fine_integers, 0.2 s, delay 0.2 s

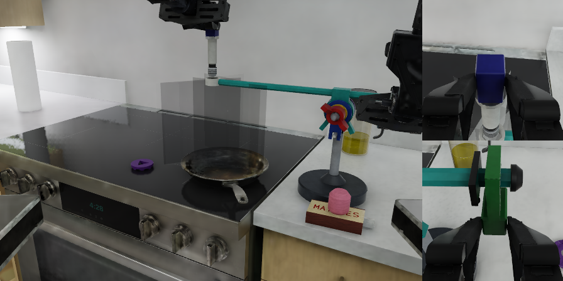R 396 -350 197, 86 -38 -34, -41 -91 -1, 22. L 585 7 363, 86 -42 -28, -44 -90 0, 24. Camera -290 7 397, 94 0 -33, 0 -100 0
39598,-35010,19677,23430,-5093,16527,2221,58471,664,36343,22551,-5182,16932,2373

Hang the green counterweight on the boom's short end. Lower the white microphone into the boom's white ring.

39592,-34940,19444,23467,-5068,16551,3644,58467,656,36343,22547,-5153,16920,1128
